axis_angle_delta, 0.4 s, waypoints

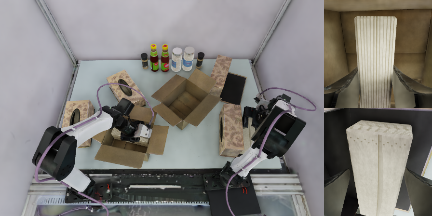R 232 -473 42, 30 20 -93, -20 -95 -26, 82. L 231 94 58, -11 -48 -87, -95 31 -6, 43. Camera -139 -14 951, 50 -3 -86, -8 -100 -1

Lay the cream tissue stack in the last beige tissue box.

right position: -0.2 -1.6 8.9; rotation: -1.00 0.09 0.02 6.1; gripper: 8.3
left position: 0.2 -0.1 9.1; rotation: -0.34 -0.93 -0.09 1.9; gripper: 3.2
